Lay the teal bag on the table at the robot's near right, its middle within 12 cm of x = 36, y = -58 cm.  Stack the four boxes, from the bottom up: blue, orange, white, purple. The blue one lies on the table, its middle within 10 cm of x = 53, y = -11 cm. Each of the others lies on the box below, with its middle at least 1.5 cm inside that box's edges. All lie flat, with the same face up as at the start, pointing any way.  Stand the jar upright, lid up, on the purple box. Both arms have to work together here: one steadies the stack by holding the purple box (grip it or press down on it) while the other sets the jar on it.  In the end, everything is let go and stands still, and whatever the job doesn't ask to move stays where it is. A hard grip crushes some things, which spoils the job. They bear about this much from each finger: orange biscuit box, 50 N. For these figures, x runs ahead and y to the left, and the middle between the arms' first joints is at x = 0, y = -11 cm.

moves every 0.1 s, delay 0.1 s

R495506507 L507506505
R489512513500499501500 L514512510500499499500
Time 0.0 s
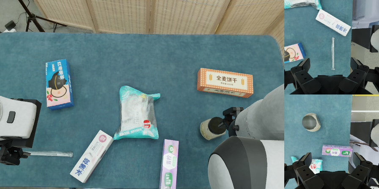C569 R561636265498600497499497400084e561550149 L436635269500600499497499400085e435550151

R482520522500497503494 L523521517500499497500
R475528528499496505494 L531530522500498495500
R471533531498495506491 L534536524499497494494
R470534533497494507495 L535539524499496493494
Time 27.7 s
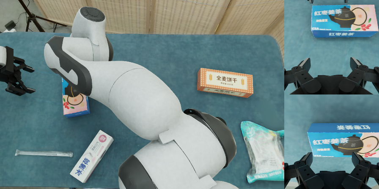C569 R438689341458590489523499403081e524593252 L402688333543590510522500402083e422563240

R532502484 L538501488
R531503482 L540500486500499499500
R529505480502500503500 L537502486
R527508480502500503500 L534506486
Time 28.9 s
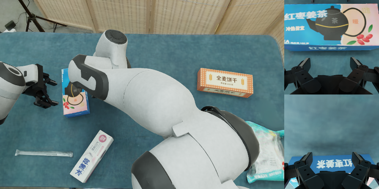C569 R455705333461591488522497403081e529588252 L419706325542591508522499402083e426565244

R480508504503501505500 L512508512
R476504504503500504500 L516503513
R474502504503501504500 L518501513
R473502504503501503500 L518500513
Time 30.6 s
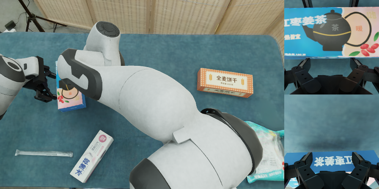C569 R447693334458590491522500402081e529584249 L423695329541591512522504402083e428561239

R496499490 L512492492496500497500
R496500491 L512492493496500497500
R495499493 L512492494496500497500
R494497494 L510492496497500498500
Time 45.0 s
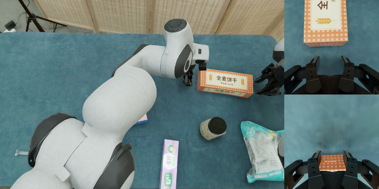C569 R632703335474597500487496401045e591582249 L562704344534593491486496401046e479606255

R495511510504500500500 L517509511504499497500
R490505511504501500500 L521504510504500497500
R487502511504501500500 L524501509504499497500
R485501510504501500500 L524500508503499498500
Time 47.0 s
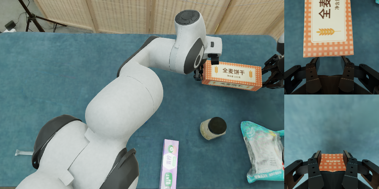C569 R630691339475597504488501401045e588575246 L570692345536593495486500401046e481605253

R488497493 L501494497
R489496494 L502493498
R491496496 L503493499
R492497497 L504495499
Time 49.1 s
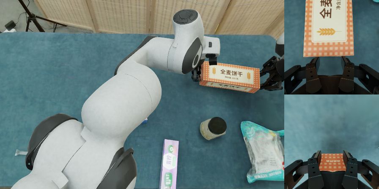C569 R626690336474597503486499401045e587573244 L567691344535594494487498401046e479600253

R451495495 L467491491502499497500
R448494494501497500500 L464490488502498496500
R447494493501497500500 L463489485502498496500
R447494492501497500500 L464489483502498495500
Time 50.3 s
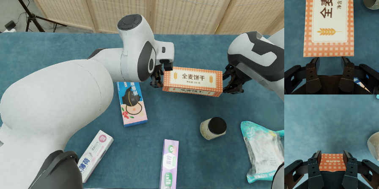C569 R586685330474597500493498400045e572559235 L526687335533594495493497400046e461571244

R450495496502498500500 L468490489503498495500
R450496497502498499500 L468491490503498495500
R450496497503498499500 L468491491503498496500
R450496498503498499500 L468491491503498496500
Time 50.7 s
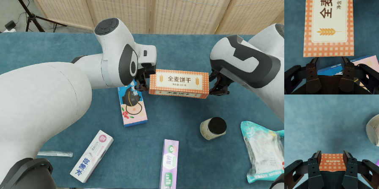C569 R572684327474596499495497400045e568557232 L512685331534594495495497400046e455564240

R450497498503498500500 L468492492503498496500
R450497499503497500500 L468492492504498496500
R450497499503497500500 L468493493504497496500
R450498500503498500500 L468494493504497496500
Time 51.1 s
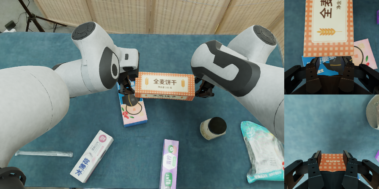C569 R558683325474597498498498400045e564555230 L498685327534594496497497400046e450559236

R449499500502498500500 L467495494503498496500
R449500500502498500500 L467495495503498497500
R448501501503498500500 L467497496503498497500
R449503501503498500500 L467498496504498497500
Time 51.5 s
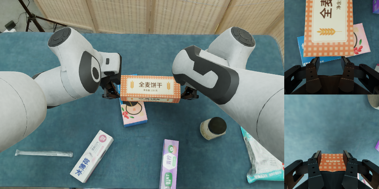C569 R544683323474597497500497400045e560554228 L484685323535594497500497400046e445556232

R451506501503498500500 L469502496504498497500
R455508502503498500500 L473504498504498497500
R462508504503499500500 L481504500503499497500
R472512507503500500500 L491508504503500497500
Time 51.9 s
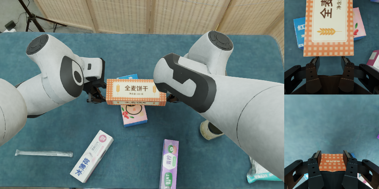C569 R532684320474597497502497400045e557554228 L472686319535594498502497400046e441554230

R479516509503500500500 L498510507503500497500
R484518511503500501500 L503512508503500497500
R486519513503500501500 L505513510503500498500
R487516514503500501500 L506513511503500498500
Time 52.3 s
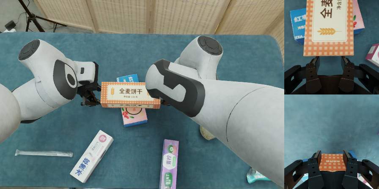C569 R528687318475597496503497400045e556554229 L467688317536593498503497400046e440554229

R489514515503500501500 L506514512503500498500
R490513515504501501500 L506514513503500498500
R492513516504501501500 L506515513503500498500
R493513516504501502500 L506515513503501498500
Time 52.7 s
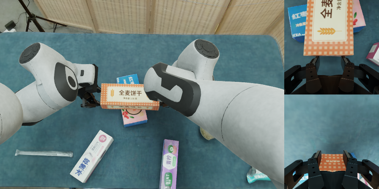C569 R527691318476597496503497400045e555555230 L467691317536593499503498400046e440554230

R493511516504501502500 L506513513502501498500
R494509516504501502500 L506511513502501498500
R494506517504501502500 L507508514503501498500
R494504517504501502500 L507506515503500497500
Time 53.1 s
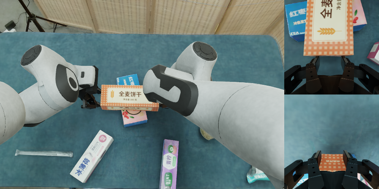C569 R527693317476597496503496400045e555556232 L467693316535594499503498400046e440555232

R494504517504501502500 L507506515503500497500
R494503515503500502500 L506506514502500498500
R495503512 L506506513
R496502509 L507504511
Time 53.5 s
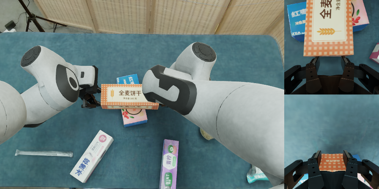C569 R526694320476597499502499400045e555557233 L467693318536593500503499400046e440555232

R496500505 L507502507
R496500503 L507501505
R496500502 L506500504
R496500501 L506500503
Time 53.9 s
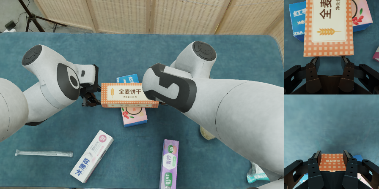C569 R526694321475597499502500400045e555558234 L467694319536593501503500400046e440556234

R496500501 L506500503
R496500501 L506500503
R496500501 L506500503
R496500501 L506500503
R496500501 L506500503
R496500501 L506500503
R496500501 L506500503
R496500501 L506500503
R502499501 L500499503
R508498501 L494498503
R515496501 L487496503
R521494501 L481494502
R521482501 L482483501
R520471500 L484472498
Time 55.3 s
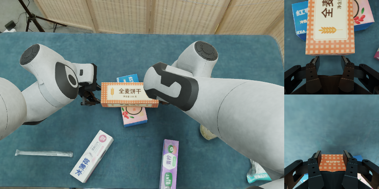C569 R527694322474597500502500400045e555558233 L465694321537593502504501400046e440556234

R517460498 L487462495
R516452496 L488454493
R516456484499495498500 L487457480496498503500
R518463472499492497500 L485463468493493505500
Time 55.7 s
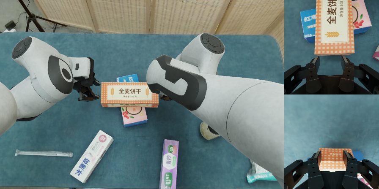C569 R527685323472596501503502400045e556555229 L465685323539592503503502400046e439554230

R521475460500485495505 L485474454490487509506
R522484450500479494505 L485482443487483511506
R522490445501475493507 L486488438486480513510
R522492444501474493500 L486491436486479514505
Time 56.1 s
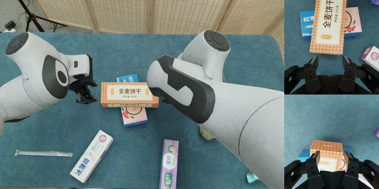C569 R527678316474596498517503402051e557550221 L465678316533594501514495401053e439549221

R522493444501473493508 L485493436487478514508
R522493445501473494500 L485494437488478515500
R522494445500473494506 L484495437489477515509
R522495446500473494500 L485496437490477515505
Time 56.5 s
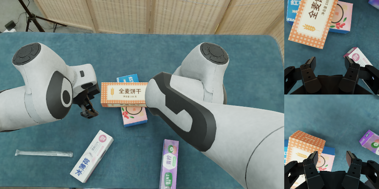C569 R528678304478597494543504410058e557547213 L465677302522597495535487407062e440546212

R521496446500473494507 L485498438491477515508
R521497446500473495500 L486499438492477516505
R520498446500473495506 L486501439492477516508
R519499446500473495500 L486503440493477517505
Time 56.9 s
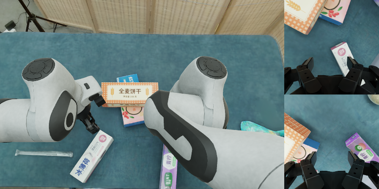C569 R529678291483598490565504424066e557544205 L465678288512599491556486419072e440543203

R518500447499473496506 L485506441494477517508
R518501447499472496500 L484508443495477518505
R518502448499472496508 L484513445496477518508
R518503449498472496500 L483517448496477518505
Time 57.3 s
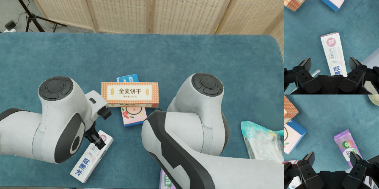C569 R530680278487598486583503445074e556543198 L465681275500599486574490434081e441543197

R517506449498473497506 L483520459497483514500
R517507452498474497500 L482520470498489510500
R516505463498480498500 L482515482500493507500
R516506469499483498500 L484511490501496505500
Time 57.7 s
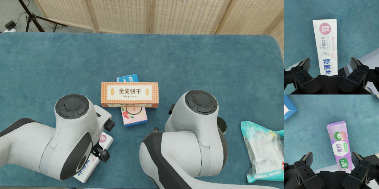C569 R531683266492598482595502468080e557542192 L465686264493598482584496446085e442542195

R515506474499485498500 L485508494501497504500
R515507476499486498500 L486506495501498504500
R514507478500487498500 L486505495501498504500
R514505484500491498500 L486505495500498504500
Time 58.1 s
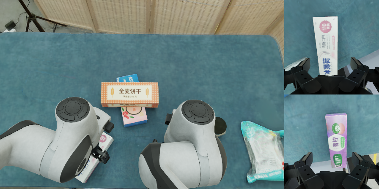C569 R532685259494598479598502482080e557542190 L464687263492598482585497447085e442542195

R513505488501494498500 L486505495500498504500
R513506492502496498500 L488504495
R513508493502497498500 L492503497
R512509492502498497500 L496501499
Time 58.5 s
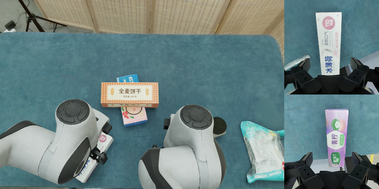C569 R532687257495597478599502487080e557542190 L462688262489598482585500448085e442542195

R512510492501498497500
R511509493
R510507494
R510506496
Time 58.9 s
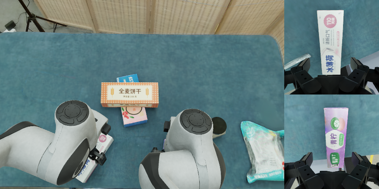C569 R533689256496598479599502488080e556542190 L461689262489598482586500449085e442542195

R510504497
R510504497
R510503497
R510503497
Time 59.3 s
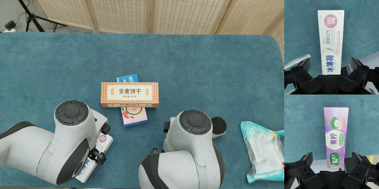C569 R533689255496598479599501488080e556542191 L461689262489598482586500449085e442542195

R509503497
R508502498
R505501499
R502499500
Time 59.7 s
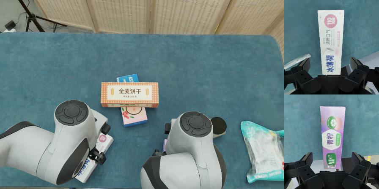C569 R535690255498598479599500490080e557542191 L461689262489598482586500449085e442542195

hold
R499499500
hold
hold
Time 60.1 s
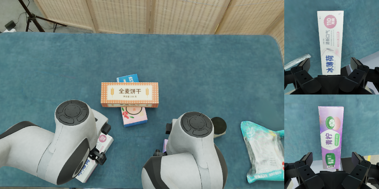C569 R535690254498598479599500489080e557542191 L461688262489598482586500449085e442542195

hold
hold
R500508501 L500510499
R500518501 L500521499
R500529500 L500532499
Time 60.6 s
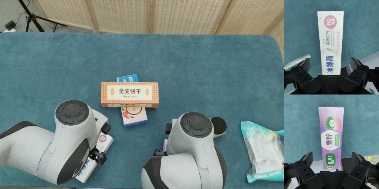C569 R535691255498598480599500489080e557542192 L461689262489598482586501448085e442543196

R501538498 L499542498
R500540498 L499544497
R499539499 L499543497
R499535500 L499539498
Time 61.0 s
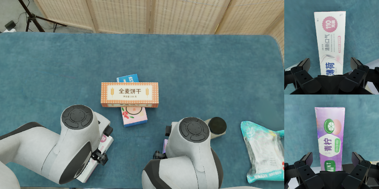C569 R536699255498598481599500488080e555543200 L461697262488598483585501447085e443544205

R498531501 L500534499
R498522503 L500524501
R497515504 L501516503
R497509505499499501460 L501509504500498499460
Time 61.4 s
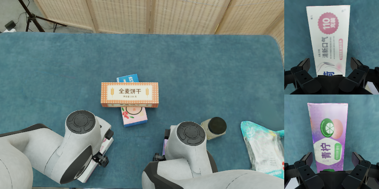C569 R536706253498598480599499488080e554546210 L461705261488598482585501447085e443547215

R498506505499499501460 L501506504500499499460
R498504504499499501460 L500505503500499499460
R498504503499499501460 L500505502500499499460
R499504502499499501460 L500505501500499499460
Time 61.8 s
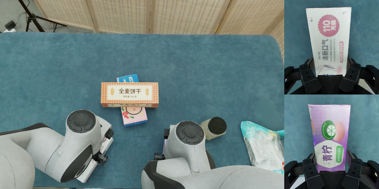C569 R535707254498598480599499488055e553546211 L461706262488598482585500447060e443547216

R499503501499499501460 L500503500500499500460
R499504501499499501460 L500504500500499500460
R499504501499499501460 L500504500500499500460
R499504501499499501460 L500504500500499500460
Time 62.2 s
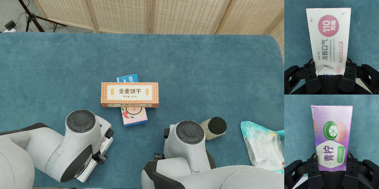C569 R535707254498598480599499488047e553546211 L461706262488598482585501447052e443547216

R499504501 L500504500
R499504501 L500504500
R499504501 L500504500
R499504501 L500504500
R499504501 L500504500
R499504501 L500504500
R500496501 L500497500
R500488501 L500489500
R500476501 L500477500
R500464500 L500465500
R501456499 L500455498
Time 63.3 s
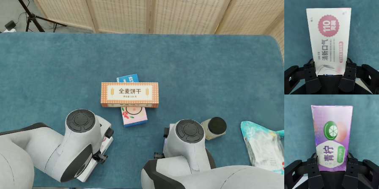C569 R535705255498598480599499488047e554546209 L461705263489598483586501449052e443547215

R501453498 L500450496
R502463496 L500459494
R503474494 L500470492
R504484492 L501481490498502499490
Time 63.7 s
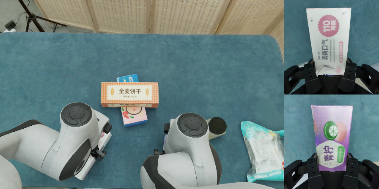C569 R534696257498598480599500489047e555543199 L461696265488598484587502450052e443544206

R504491491 L501488488498502499490
R504493491 L501491487497502499490
R503494491 L501491487497503499490
R503494493 L501491490
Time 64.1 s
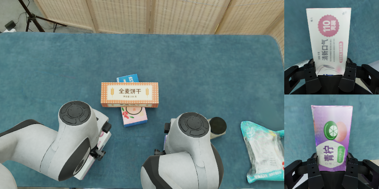C569 R535694256498598480599500489047e556543196 L461694264489598483586501450052e443544203

R502494496 L501492494
R502496498 L500494497
R501498500 L500497499
hold
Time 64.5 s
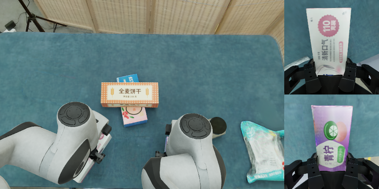C569 R535692254498598480599500489047e556542193 L461692262489598482585500448052e442543199

hold
R499502501 L501502500
R499502501 L501502501
R499502500 L501502501
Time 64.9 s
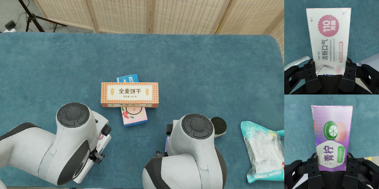C569 R536692254498598480599500489047e557542193 L461691262489598482585500448052e442543198

R499502500 L501502501
R499502500 L501502501
R499502500 L501502501
R499502501 L501502501
R499501501 L501502501
R499501502 L501502501
R499500502 L501502501
R499500502 L501501502
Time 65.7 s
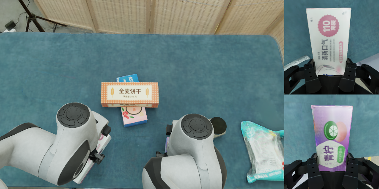C569 R536693254498598479599500489047e556542193 L461692261489598482585500448052e442543199

R499500503 L501500503
R499500503 L501500503
R499500502 L501500503
L501500502
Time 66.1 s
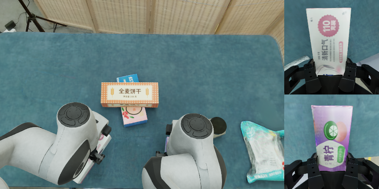C569 R535692254498598479599500489047e556542193 L461692262489598482585500448052e442543199

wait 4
L500493501
L501486502
L504476508501506500490
L507466512500511500490
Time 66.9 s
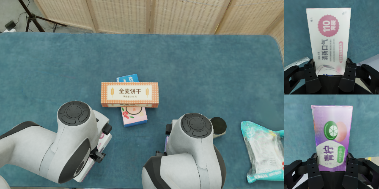C569 R535692255498598479599500489047e556542194 L462691263489598482585500448052e442543199

L511461519500516500490
L514460525500519501490
L516465529500520501490
L516471532500521502490
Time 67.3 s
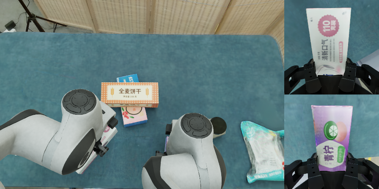C569 R535692255498598479599500489047e556542194 L466683270488598485577499437052e442543196

L515477534499521502490
L516482536498522503490
L517487538498522503490
L518490540498522503490
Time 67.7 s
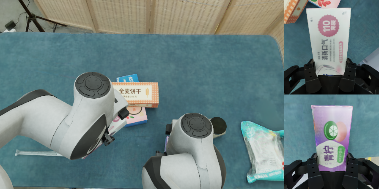C569 R535692255498598479599500489047e556542194 L473675280486598489563501422052e443543199

L519492541498521503490
L519493541497521503490
L519494542497521503490
L519495543498522503490
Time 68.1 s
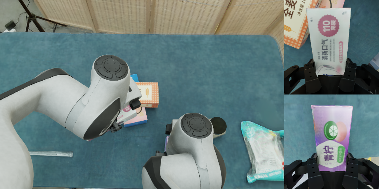C569 R535692255498598479599500489047e556542194 L480673291484598492546501411052e445545207

L519496544498522503490
L519497544498522503490
L519498545498521503490
L519499545499521503490
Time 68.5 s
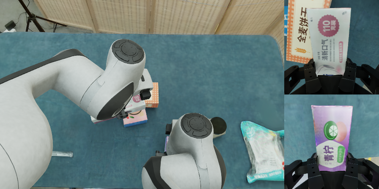C569 R535692255498598479599500489047e556542194 L487672303483598496527500404052e447548217

L518502544499520503490
L516503540499518503490
L512503533499515504490
L508506526499510504490
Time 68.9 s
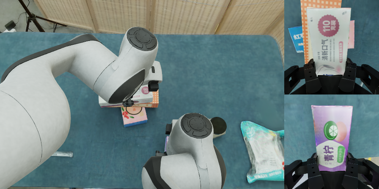C569 R535692255498598479599500489047e556542194 L494674314482598499509501400052e450553226

L504507519499506504490
L501508515499504503490
L499506513499503503490
L497503511500503503490
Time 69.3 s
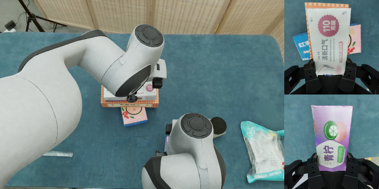C569 R535692255498598479599500489047e556542194 L497678319482598499505500400052e452557232

L496501509500502503490
L495501507501502503490
L494502506501502503490
L494503506501502503490
